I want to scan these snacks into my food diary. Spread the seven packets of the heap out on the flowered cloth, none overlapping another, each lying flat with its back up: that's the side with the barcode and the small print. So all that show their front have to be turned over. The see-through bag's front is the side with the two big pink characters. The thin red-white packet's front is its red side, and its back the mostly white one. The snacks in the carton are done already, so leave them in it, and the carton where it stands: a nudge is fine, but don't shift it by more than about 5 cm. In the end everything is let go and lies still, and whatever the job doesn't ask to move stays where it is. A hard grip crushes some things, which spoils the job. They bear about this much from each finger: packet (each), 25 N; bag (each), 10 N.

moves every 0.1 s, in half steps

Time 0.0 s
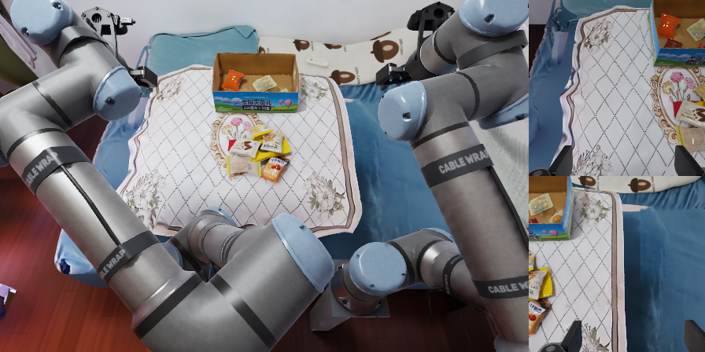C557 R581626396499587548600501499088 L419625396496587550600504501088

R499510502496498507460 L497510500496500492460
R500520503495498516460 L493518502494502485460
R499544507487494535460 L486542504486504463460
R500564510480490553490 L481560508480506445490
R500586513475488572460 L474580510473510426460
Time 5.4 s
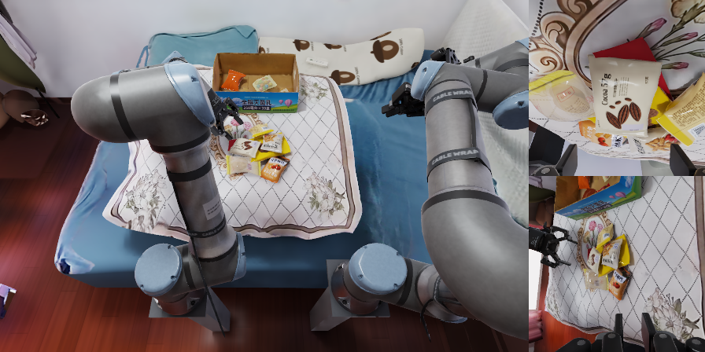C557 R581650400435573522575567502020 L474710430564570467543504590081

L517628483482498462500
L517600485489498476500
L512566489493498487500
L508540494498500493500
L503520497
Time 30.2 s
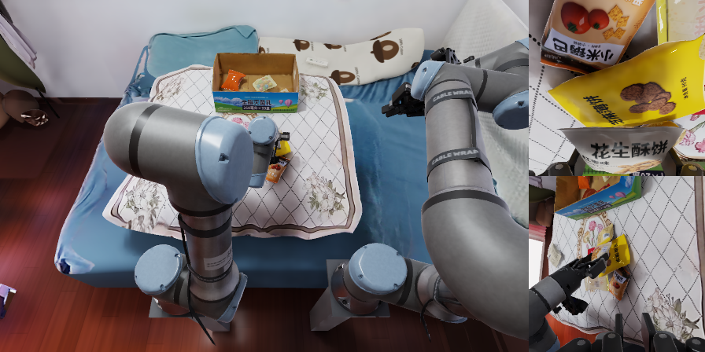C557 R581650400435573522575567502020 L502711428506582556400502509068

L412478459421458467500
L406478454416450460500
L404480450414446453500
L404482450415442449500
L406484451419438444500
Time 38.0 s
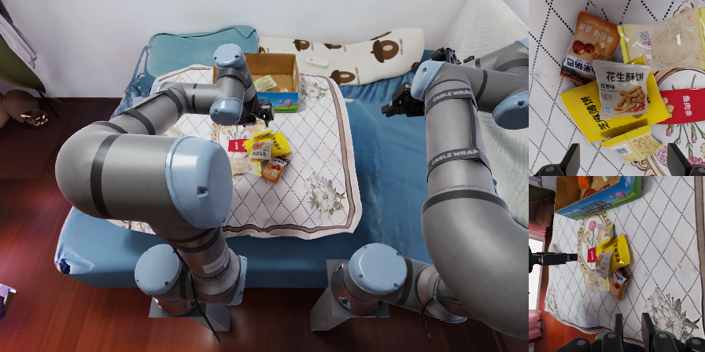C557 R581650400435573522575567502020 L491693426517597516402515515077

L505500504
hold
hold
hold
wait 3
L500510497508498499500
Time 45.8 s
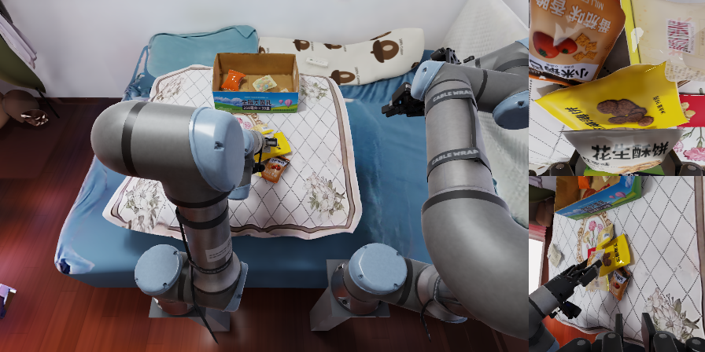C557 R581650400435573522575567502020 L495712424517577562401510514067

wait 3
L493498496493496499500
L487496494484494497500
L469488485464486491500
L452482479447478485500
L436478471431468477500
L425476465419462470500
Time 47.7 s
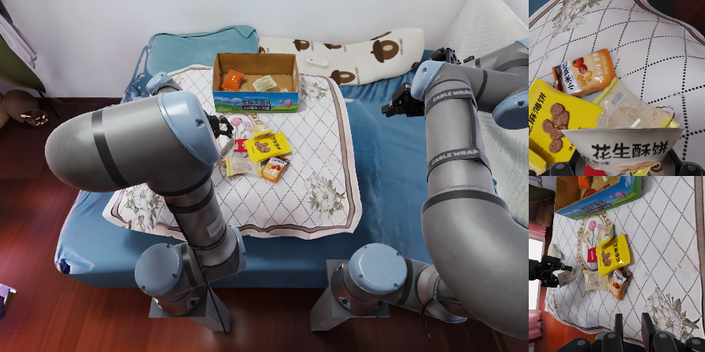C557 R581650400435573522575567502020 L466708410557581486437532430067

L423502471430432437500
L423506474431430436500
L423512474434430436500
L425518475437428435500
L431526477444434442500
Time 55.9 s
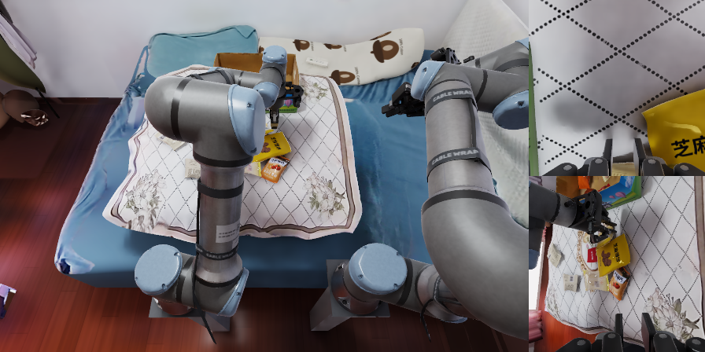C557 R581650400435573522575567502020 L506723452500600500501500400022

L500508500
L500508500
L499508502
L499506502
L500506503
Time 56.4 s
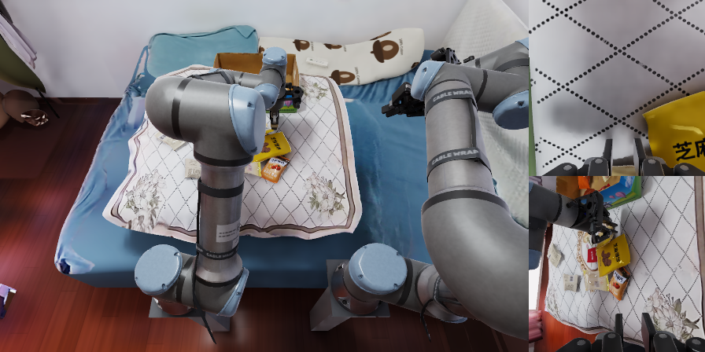C557 R581650400435573522575567502020 L506724452500600500501500400022

L500506500
L500504500
L500504500
L500506500
L500504500
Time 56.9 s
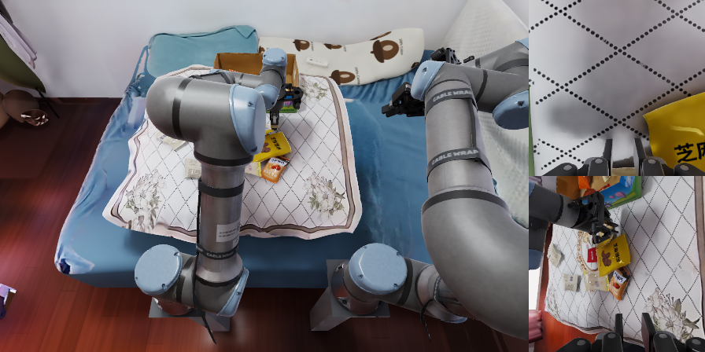C557 R581650400435573522575567502020 L506725452500600500501500400022

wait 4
L493500502
L486502501
L469502500
L452504499
L434504498
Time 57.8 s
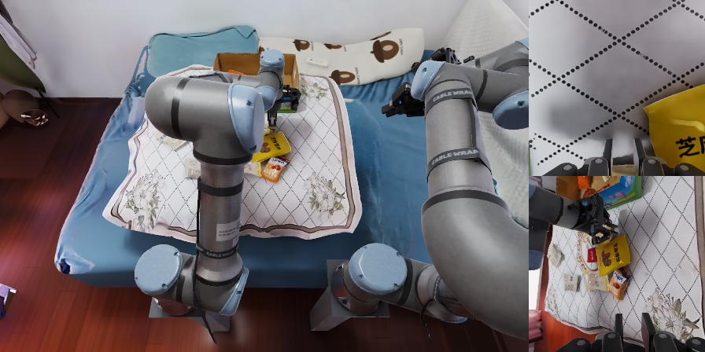C557 R581650400435573522575567502020 L503726452500600499501499400022

L423504499
L415504500
L410504499
L408504499
L406502501
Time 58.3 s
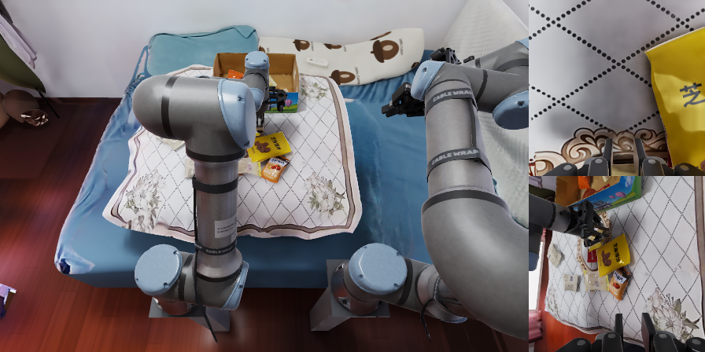C557 R581650400435573522575567502020 L491727452500600499501499400022

L405500503
L405498503
L407496504
L407494504
L407492504
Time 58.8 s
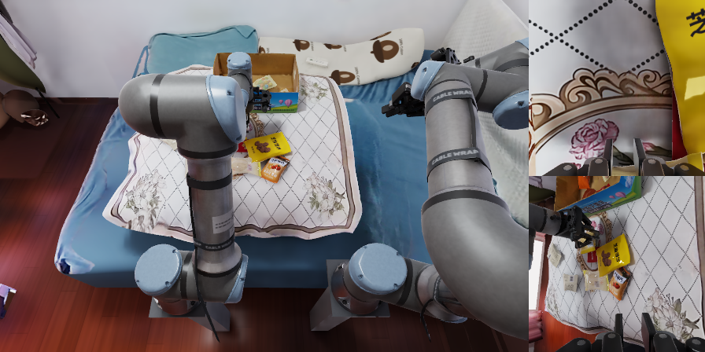C557 R581650400435573522575567502020 L477728452500600499501499400022

L407490504
L412484503
L418480503
L438452503
L455426502
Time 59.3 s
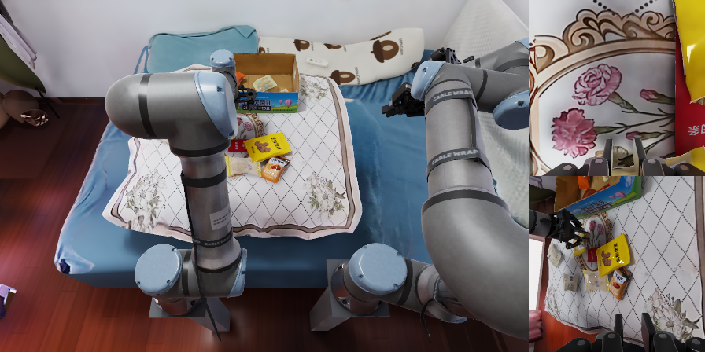C557 R581650400435573522575567502020 L465725452500600500501500400022

L474394500
L490366502
L497372500
L502384501
L502416501
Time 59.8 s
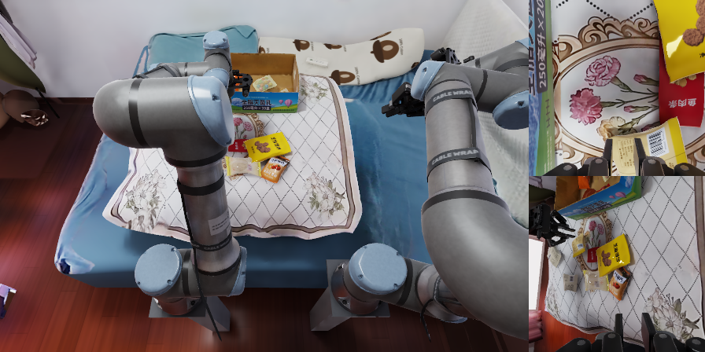C557 R581650400435573522575567502020 L463709452500600499501499400022

L502446501
L502468501
L500482500
L500488500
L500492500
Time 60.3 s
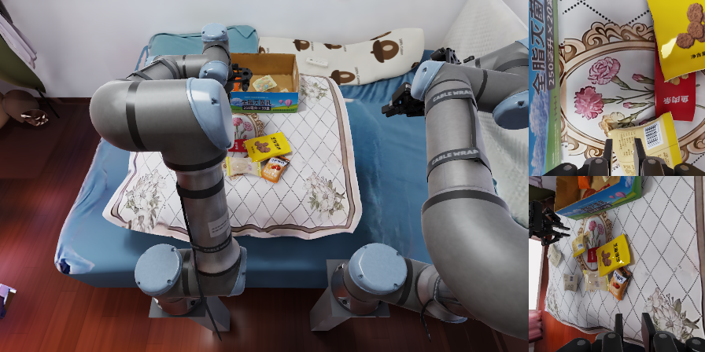C557 R581650400435573522575567502020 L463704452500600499501499400022

L500494500
L500496500
hold
hold
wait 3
L507508485501496498508
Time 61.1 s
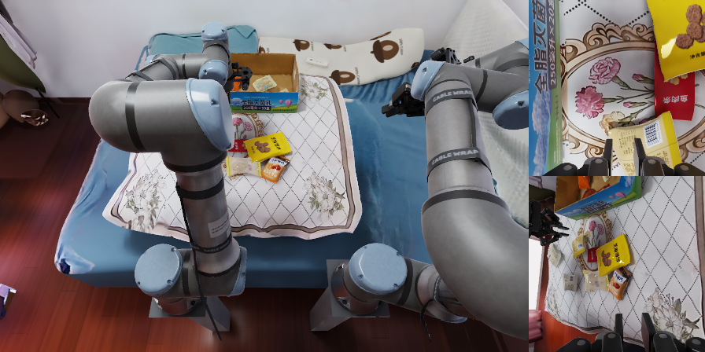C557 R581650400435573522575567502020 L463704452500600500501500400022

L514514470501492498508
L531528427501482498508
L549540390500472500508
L561558362500464500500
L568572344500460500500
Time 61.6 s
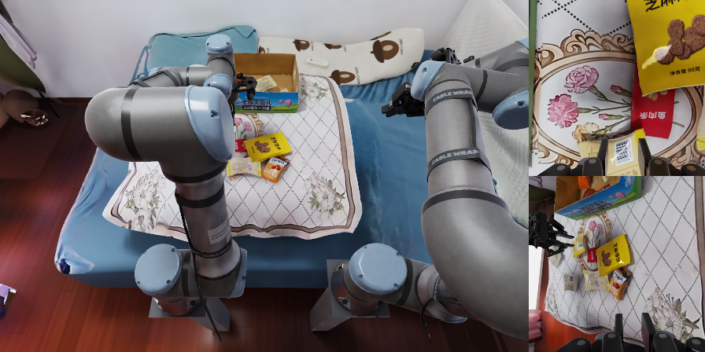C557 R581650400435573522575567502020 L468708441500600500511500401030

L560586360500464500500
L549596383500470500500
L533588421500480500500
L519576451500488500500
L512552473500494500500
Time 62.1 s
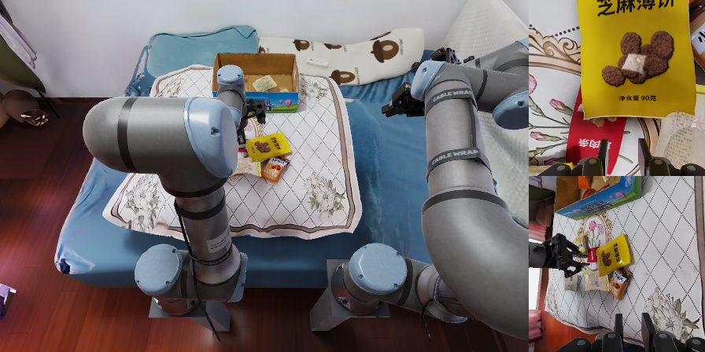C557 R581650400435573522575567502020 L475720425500600501525500403030

L504534485
L502520491
L501512496
L500508497
L501506498
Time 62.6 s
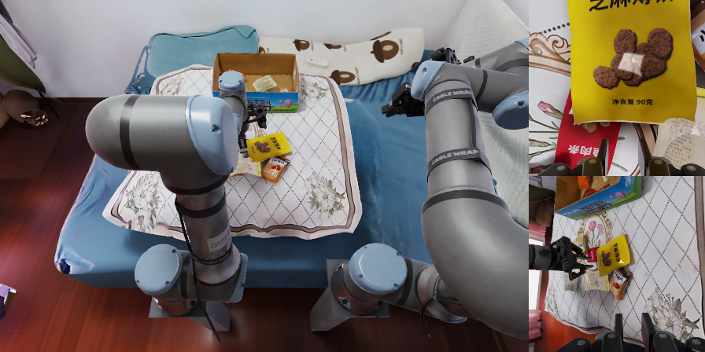C557 R581650400435573522575567502020 L476723424500600501526500403030

L501504498
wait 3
L500502500
L499502502
L499504502
L499506502
L500508500
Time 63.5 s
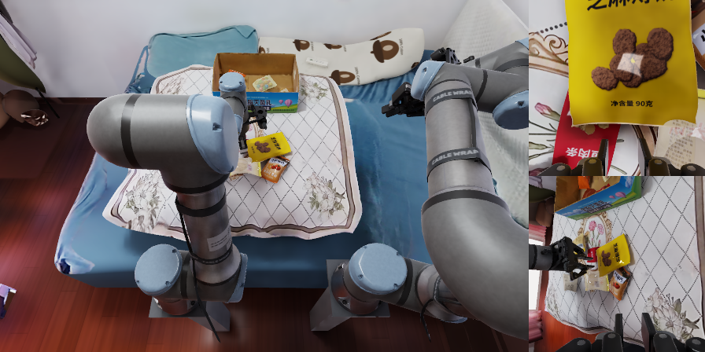C557 R581650400435573522575567502020 L476724424500600500526500403030

L498508499
L498506499
L498506499
L499506502
L499504502
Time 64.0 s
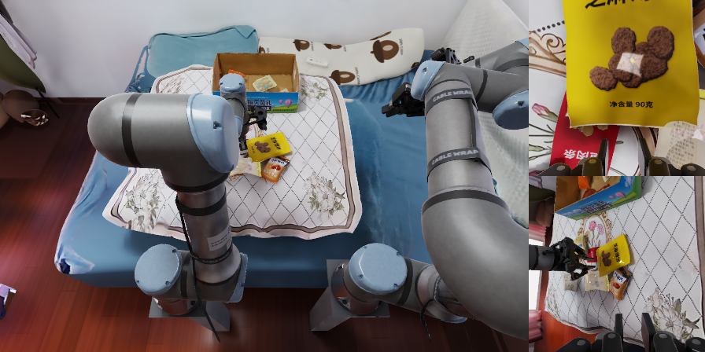C557 R581650400435573522575567502020 L476725424500600500526500403030

L499506502
L499506502
L499506502
L500506500
L500506500
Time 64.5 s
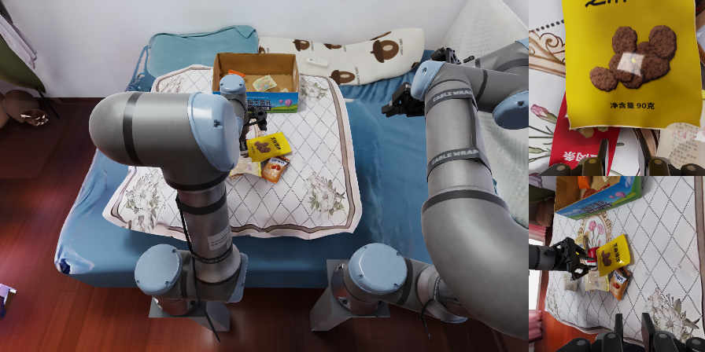C557 R581650400435573522575567502020 L476726424500600500526500403030

L500504500
L498506499
L500506500
L500506500
L499504502
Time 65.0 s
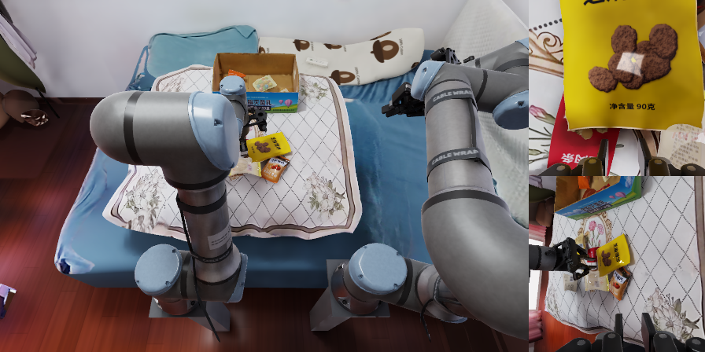C557 R581650400435573522575567502020 L476727424500600500526500403030

L499504502
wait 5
L503500500
L509500502
L518498507
L528498510
L537496518
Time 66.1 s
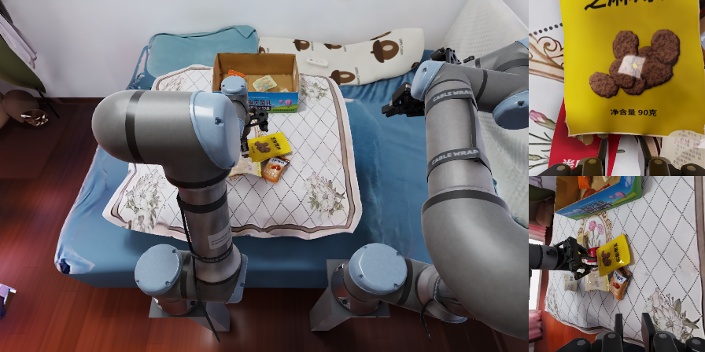C557 R581650400435573522575567502020 L477728425500600500526500403030

L545498521
L549498525
L553498527
L551498529
L553498530
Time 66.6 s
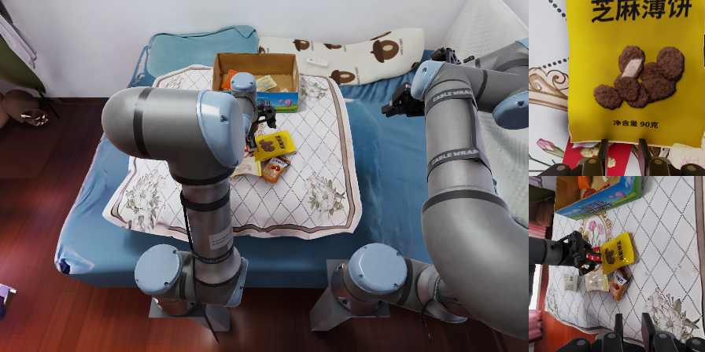C557 R581650400435573522575567502020 L484728428500600500526500403030

L553498530
L553498530
L547492525
L539486522
L525458513
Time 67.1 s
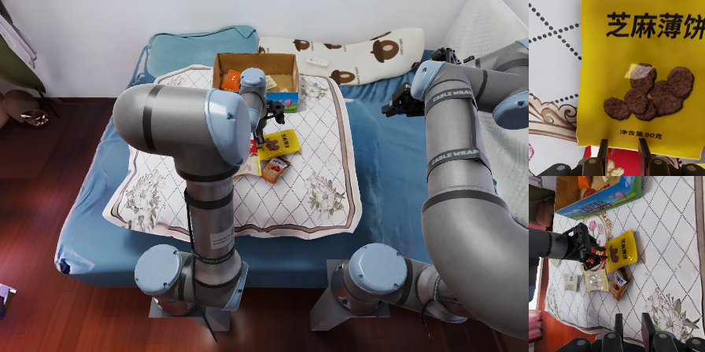C557 R581650400435573522575567502020 L491727432500600500526500403030

L515432507
L504400501
L498370499
L497374497
L497386497
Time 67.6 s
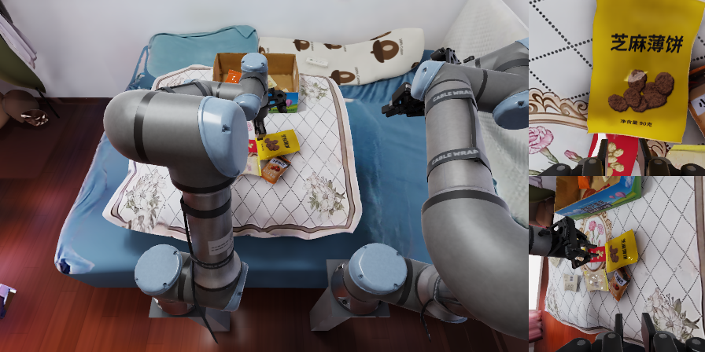C557 R581650400435573522575567502020 L492713433500600500526500403030

L497420497
L498448499
L500470500
L500482500
L500490500
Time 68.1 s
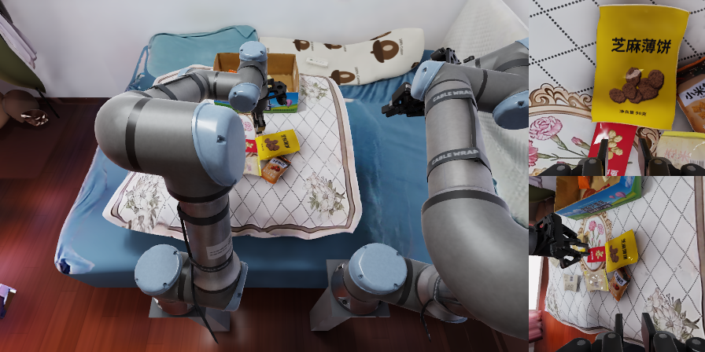C557 R581650400435573522575567502020 L492706432500600500526500403030

L500494500
hold
hold
hold
hold
hold
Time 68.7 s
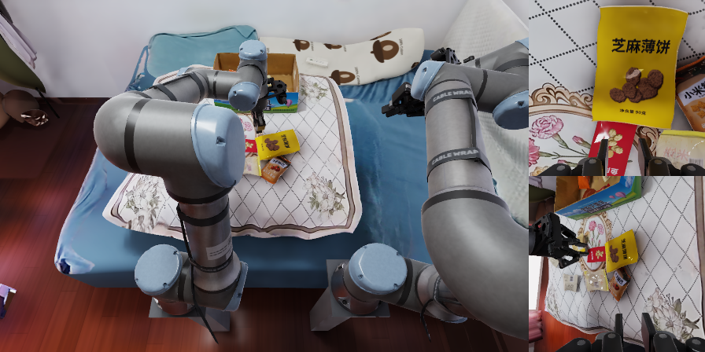C557 R581650400435573522575567502020 L492705433500600500526500403030

L494512488499502502475
L489522476499504502475
L478552454499510502475
L469574436500514500490
L471596438500514500490
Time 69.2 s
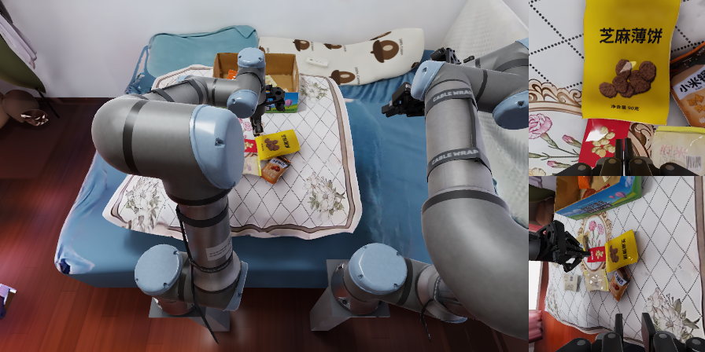C557 R581650400435573522575567502020 L490710428500600500523500403004

L471610443500512500500
L482598459500508500500
L489582473
L493558484
L496536492
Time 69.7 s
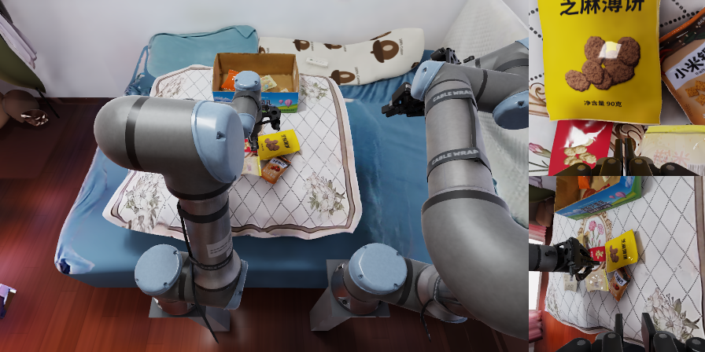C557 R581650400435573522575567502020 L487723423500600500519500402005

L497520495
L498512496
L500506497
L500504497
hold
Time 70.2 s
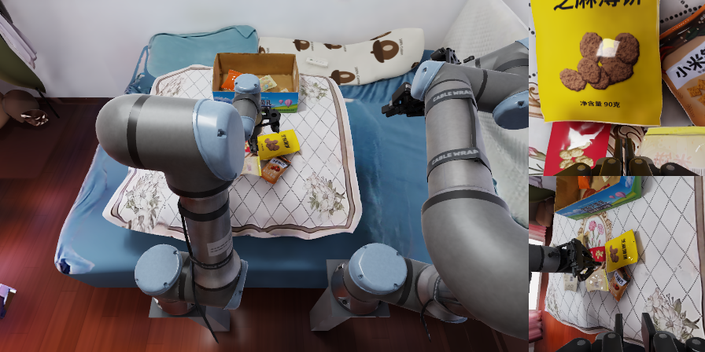C557 R581650400435573522575567502020 L487724422500600500519500402005

hold
L500504500
L500504500
L500506500
L500506500
L500506500
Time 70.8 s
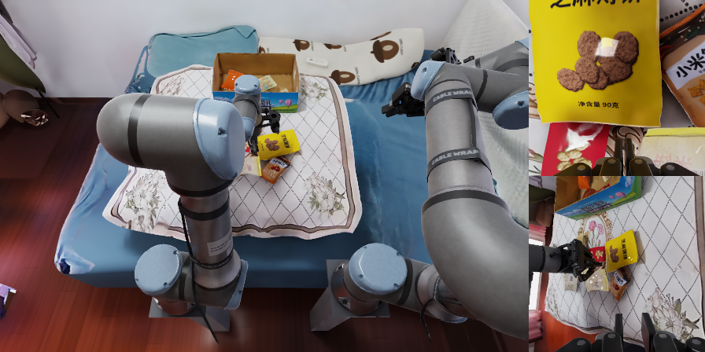C557 R581650400435573522575567502020 L486725422500600500519500402005

L500508500
L500506500
L502506501
L502506501
L502504501
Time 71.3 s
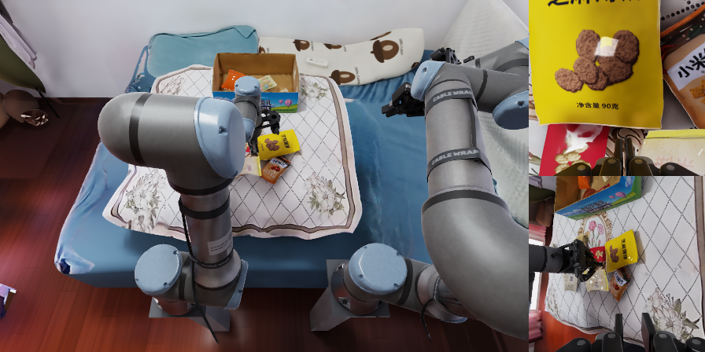C557 R581650400435573522575567502020 L486726422500600500519500402005

L500504500
L500504500
hold
L500504500
L502506501
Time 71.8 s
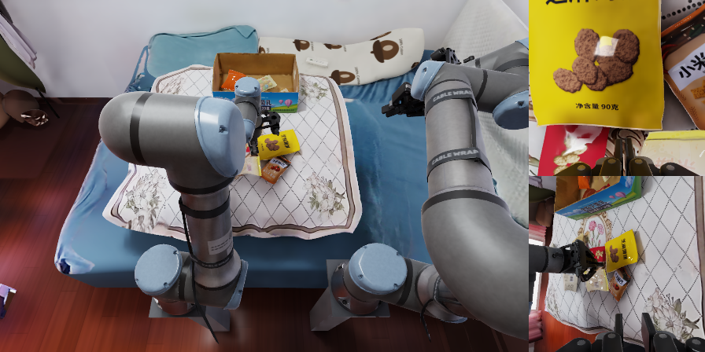C557 R581650400435573522575567502020 L486727422500600500519500402005

L502504501
L502504501
L500504500
L500504500
L500504500
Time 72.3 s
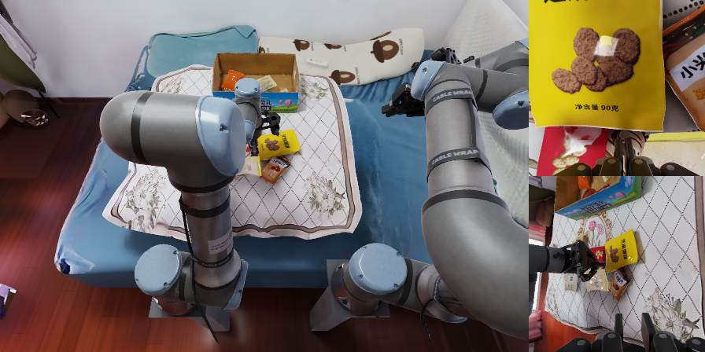C557 R581650400435573522575567502020 L486728422500600500519500402005

L500504500
L502504501
hold
hold
hold
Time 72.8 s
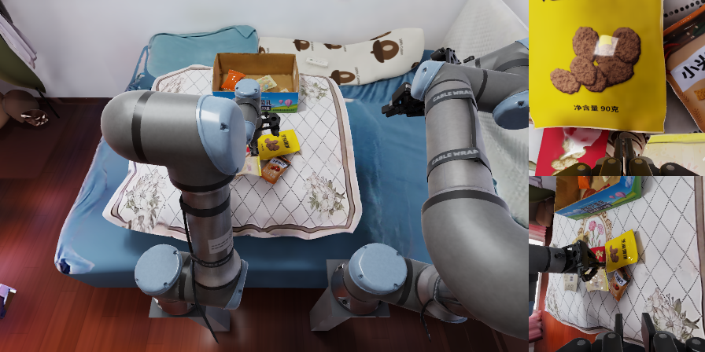C557 R581650400435573522575567502020 L487729422500600500519500402005

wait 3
L504500501
L507500501
L517500501
L527500502
L536500501
L543500501
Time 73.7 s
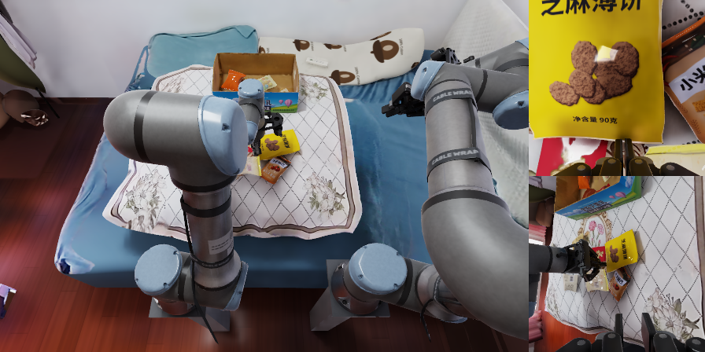C557 R581650400435573522575567502020 L490729422500600500519500402005

L546500501
L548498501
L543492501
L536488501
L523460501
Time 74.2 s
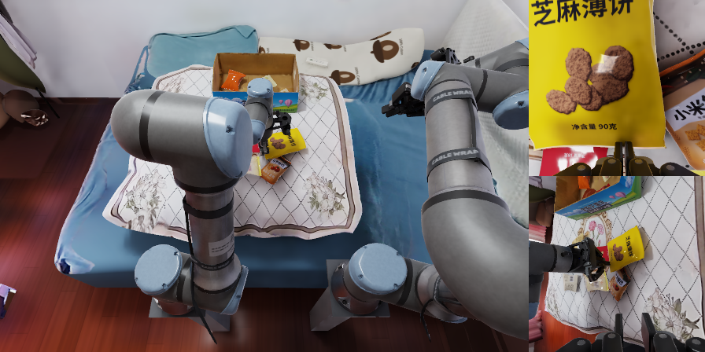C557 R581650400435573522575567502020 L496728422500600500519500402005

L510434500
L500400500
L494370501
L493376499
L493386499
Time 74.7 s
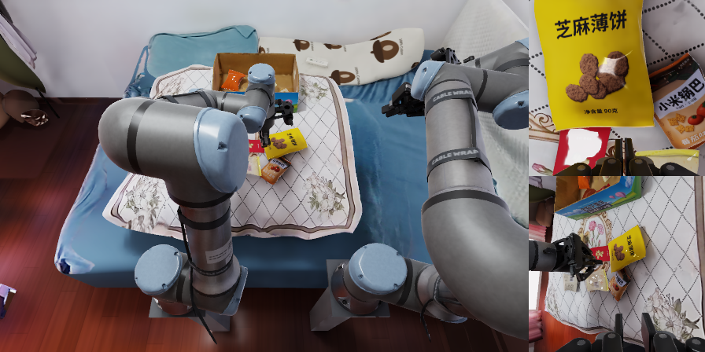C557 R581650400435573522575567502020 L497714422500600500519500402005

L493420499
L494448501
L497470500
L497484500
L497490500
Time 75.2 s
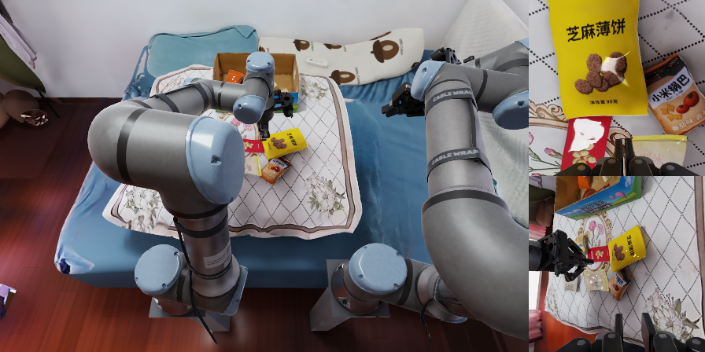C557 R581650400435573522575567502020 L496707422500600500519500402005

L497494500
L497496500
hold
hold
hold
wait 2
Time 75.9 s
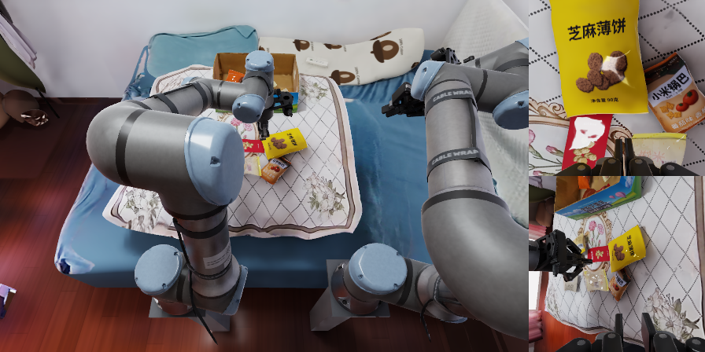C557 R581650400435573522575567502020 L496706422500600500519500402005

R491510508499498504520 L511490509500498500525
R482522516498494506520 L522478518503494500525
R460550537493486512520 L542456534507488501525
R439576556490478518520 L560440546510484503524
R417604574487472523511 L562436548510482503510
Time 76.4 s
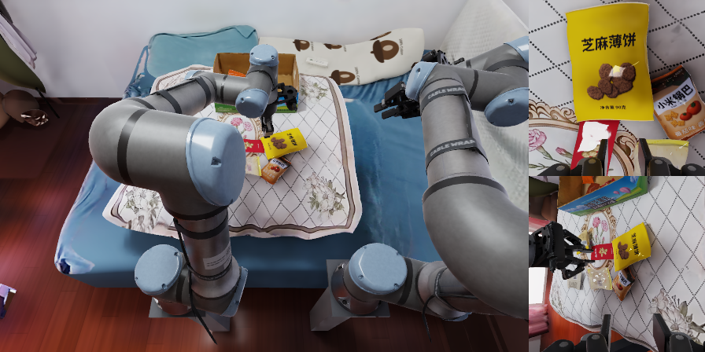C557 R577655403431570517572570504040 L500701426499600503523503403030

R401624590483468527500 L560438546510484503500
R389636598482466529500 L545456534507488501500
R384644604480466530500 L529472521504492501500
R382646607481466533500 L517486511
R382648607481468533500 L509494505
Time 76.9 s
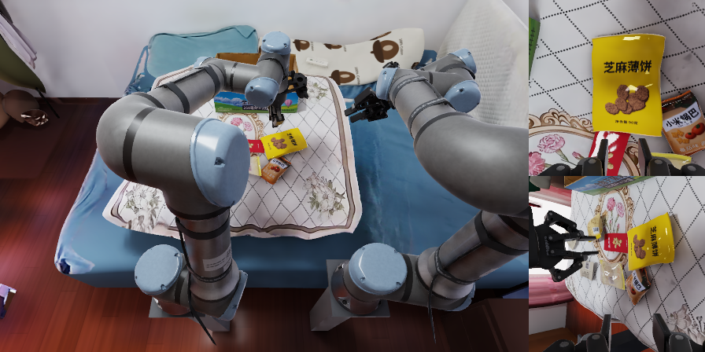C557 R561675418420559498559580508040 L506695431498600506528507404030

R380648609479468532500 L504500501
R380650609479470532500
R385650603479474529500
R392650598480476528500
R411642580484482523500
